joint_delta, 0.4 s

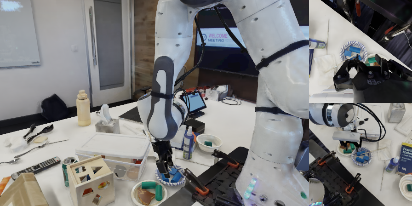R joints 33 31 -16 -150 -3 164 -11, 326 54 103, -21 -22 -95, -52 85 -9, 66. Camera -105 556 632, 69 -65 -33, -68 -74 3

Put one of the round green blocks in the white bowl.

R523527544602482358480506
